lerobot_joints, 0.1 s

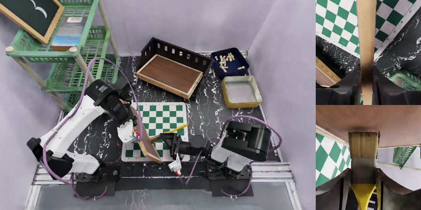R joints 65 92 3 75 -13 -93, 139 0 86, 19 96 -22, 3 22 97, 37. L joints -40 77 86 -92 16 114, 169 140 229, -7 -30 -95, -42 87 -24, 14. Camera -183 15 948, 50 1 -86, -1 -100 -2
{"right_j1.pos": 65.1, "right_j2.pos": 91.6, "right_j3.pos": 3.0, "right_j4.pos": 74.8, "right_j5.pos": -13.3, "right_j6.pos": -93.3, "right_grip.pos": 40, "left_j1.pos": -40.4, "left_j2.pos": 77.2, "left_j3.pos": 86.1, "left_j4.pos": -91.7, "left_j5.pos": 16.4, "left_j6.pos": 113.9, "left_grip.pos": 16}

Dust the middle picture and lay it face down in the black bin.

{"right_j1.pos": 57.2, "right_j2.pos": 74.8, "right_j3.pos": 3.5, "right_j4.pos": 50.4, "right_j5.pos": -24.0, "right_j6.pos": -96.3, "right_grip.pos": 0, "left_j1.pos": -39.9, "left_j2.pos": 78.5, "left_j3.pos": 86.2, "left_j4.pos": -89.9, "left_j5.pos": 18.9, "left_j6.pos": 113.6, "left_grip.pos": 0}
